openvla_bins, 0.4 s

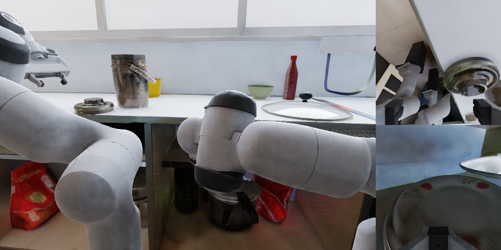R 167 97 1089, 54 26 80, 80 17 -58, 0. L -490 -154 806, 64 77 -8, 40 -25 88, 78. Camera 839, 0 -96 -26

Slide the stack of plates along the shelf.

117 132 121 128 123 126 0 128 128 128 128 128 128 255
